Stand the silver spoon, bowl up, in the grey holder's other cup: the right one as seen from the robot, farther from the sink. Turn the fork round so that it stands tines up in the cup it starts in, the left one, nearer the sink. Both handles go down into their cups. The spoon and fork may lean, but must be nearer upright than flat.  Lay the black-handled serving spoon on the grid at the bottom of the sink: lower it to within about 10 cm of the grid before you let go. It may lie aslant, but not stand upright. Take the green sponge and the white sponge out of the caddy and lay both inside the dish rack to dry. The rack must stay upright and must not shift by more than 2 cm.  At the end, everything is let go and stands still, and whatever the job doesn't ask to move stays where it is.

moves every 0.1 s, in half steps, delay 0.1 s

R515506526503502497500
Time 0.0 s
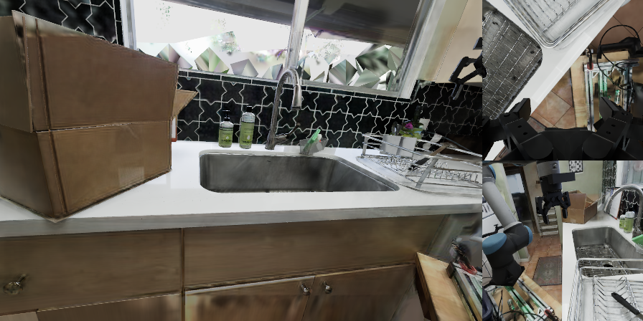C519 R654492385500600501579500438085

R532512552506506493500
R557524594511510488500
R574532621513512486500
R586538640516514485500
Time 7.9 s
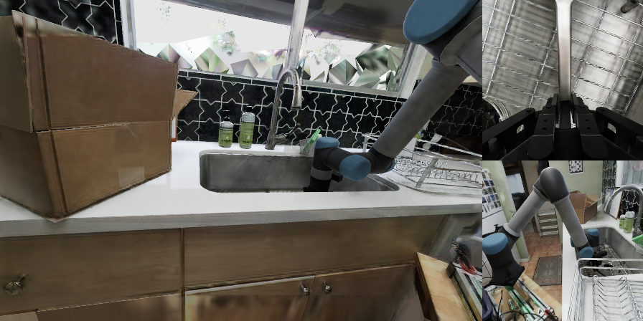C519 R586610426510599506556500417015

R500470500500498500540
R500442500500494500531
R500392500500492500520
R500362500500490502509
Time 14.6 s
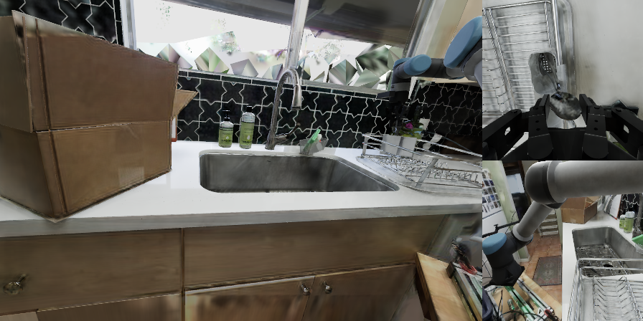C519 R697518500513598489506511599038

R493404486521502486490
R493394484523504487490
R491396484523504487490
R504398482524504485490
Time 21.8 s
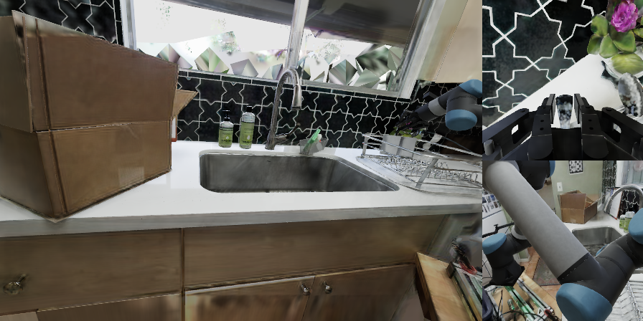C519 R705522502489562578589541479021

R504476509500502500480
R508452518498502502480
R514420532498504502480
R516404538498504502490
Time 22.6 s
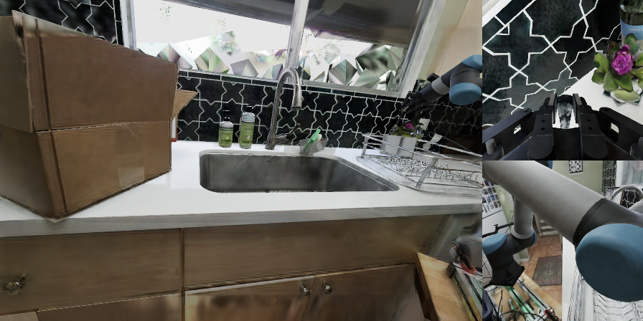C519 R711499511493569572584543467021

R527544404445560529490
R525550403445560529490
R524556401447560529490
R524554401447562529490
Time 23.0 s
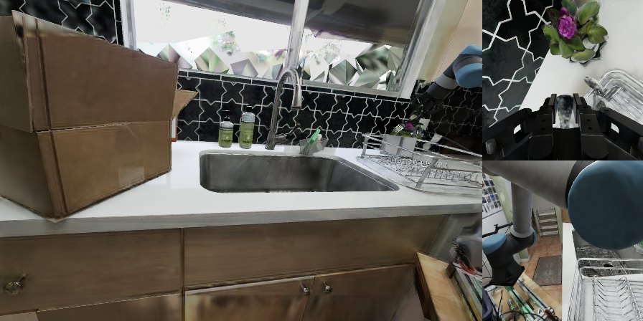C519 R716509493501590544555537425021

R522570400447560529490
R519584402447560529490
R513610413454552525490
R508618426460544522490
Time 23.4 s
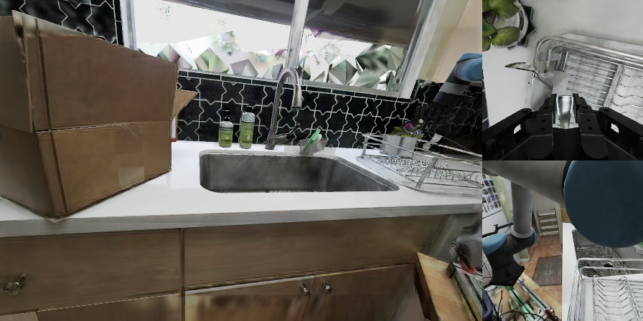C519 R718522477495599516521517404020

R503602447472530514490
R502578462479522512490
R500542480490510506490
R501520488495504503490
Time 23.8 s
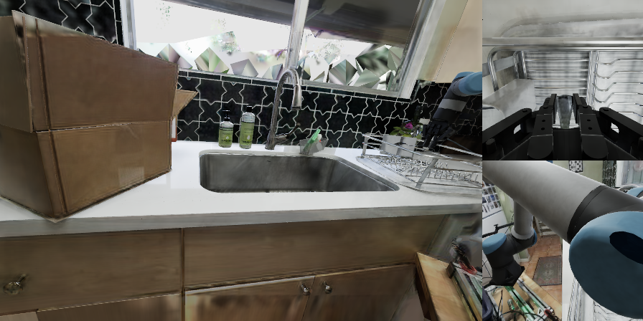C519 R719539468487599500501500400020

R501504496
R501502496
hold
hold
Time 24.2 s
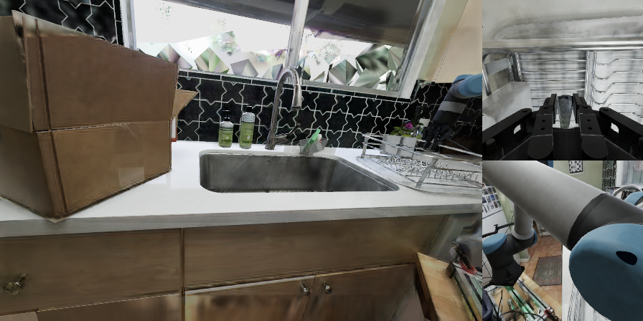C519 R719540468487599500501500400020

hold
hold
R500522498
R502546500
R502566500
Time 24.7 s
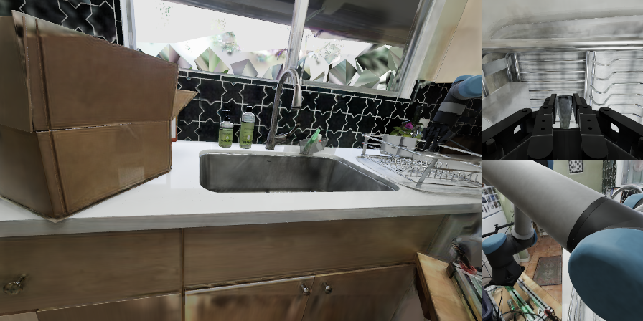C519 R719542468487599500501500400020

R502570500
R500568498
R500566498
R500542498
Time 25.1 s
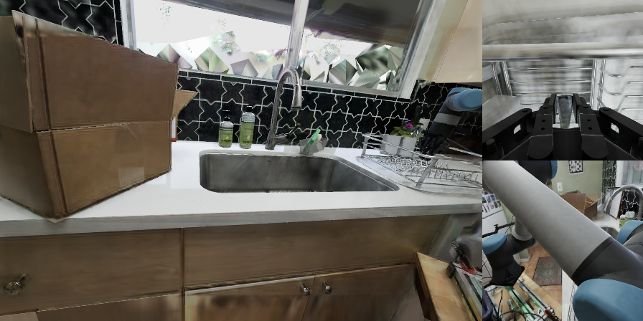C519 R719555468488599500501500400020

R500520500
R500504500
R500504500
R500504500
R500504500
hold
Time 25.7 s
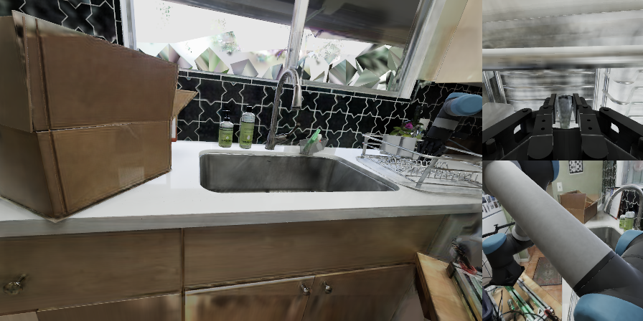C519 R719557468487599500501500400020

hold
hold
R500500500500500500516
R500500500500500500516
R498472500500500500516
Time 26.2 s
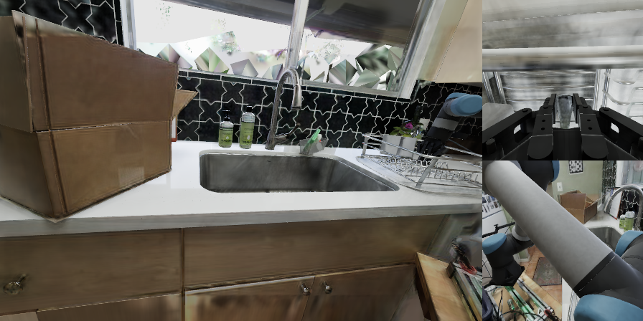C519 R719557468487599500501500400027

R496446499500500498509
R453430500501500478500
R409432503502500455500
R368448504501500437500
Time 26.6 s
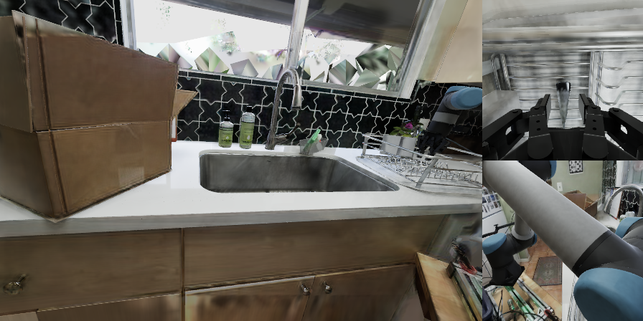C519 R712548467499600499501499400036

R360464502502500433500
R383480501502500445500
R412482501501500459500
R457486501500500480500
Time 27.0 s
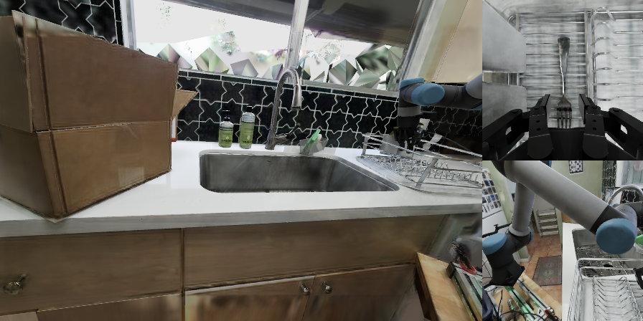C519 R692544468532595500501500400036

R480492500500500492500
R498496498
R498496500
R498496500
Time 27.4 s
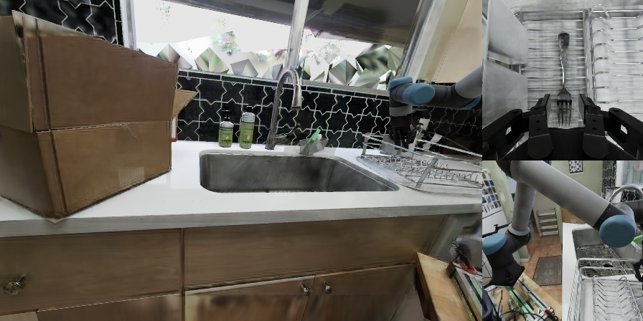C519 R688544468537593499501499400036

R498496500
R500496500
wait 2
R500516500
R498536502
R498558502500502500500
R498568502
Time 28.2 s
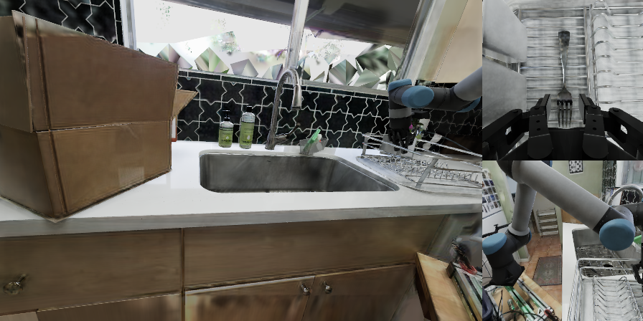C519 R688547468537593500500500400036

R498560500
R498546498
R498524498
R500514498
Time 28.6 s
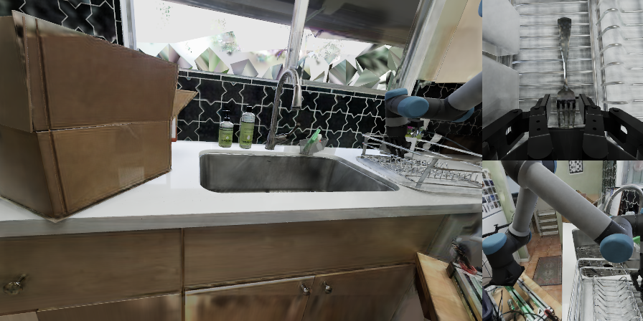C519 R688556468537593500500500400036

R500508498
R500508498
R500508498
R500508500
R500506500
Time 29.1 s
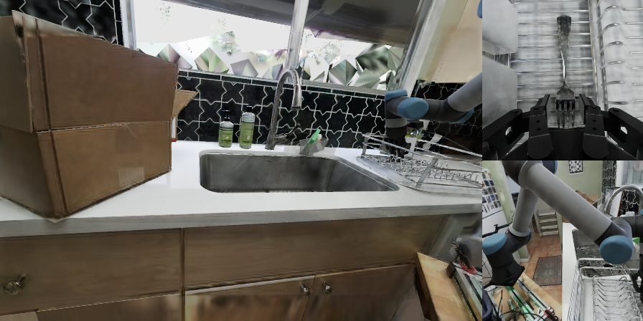C519 R688556468537593500500500400036

hold
hold
hold
R500500500500500500464
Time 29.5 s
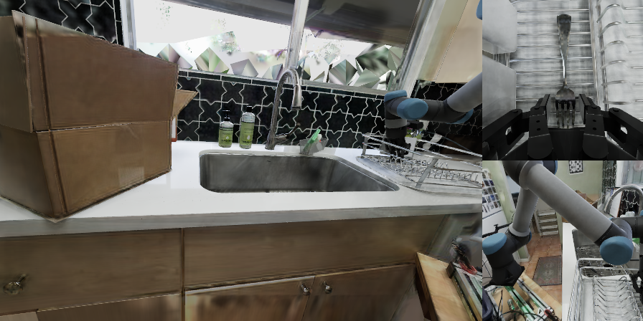C519 R688557468537593499500499400036

R500500500500500500464
R500500500500500500465
R500500500500500500476
R500472500500500500476
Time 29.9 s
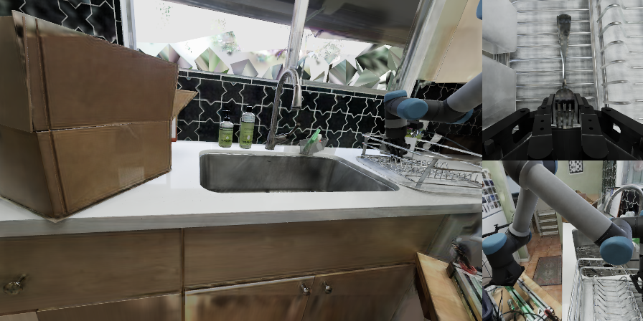C519 R688557468537593499500500400024

R500446500500500500476
R500398500
R500368502504502501490
R499344512516518510490
